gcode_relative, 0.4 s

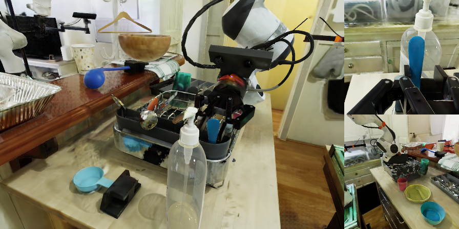R 467 264 182, 5 94 -35, 100 -5 0, 36. Camera 399 615 390, 36 -82 -44, -91 -42 3

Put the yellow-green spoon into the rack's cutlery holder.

G91 G1 X-0.5 Y-48.5 Z34.0 A-1.1 B0.2 C-0.2 S36.0
